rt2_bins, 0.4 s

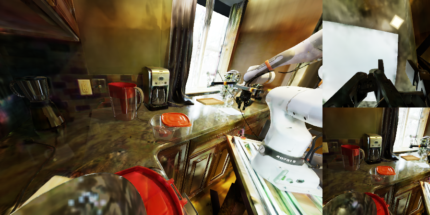R 520 -17 56, -2 -1 -100, -83 -56 2, 40. Camera -503 376 363, 88 30 -37, 34 -94 4

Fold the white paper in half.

0 128 128 128 128 128 128 138
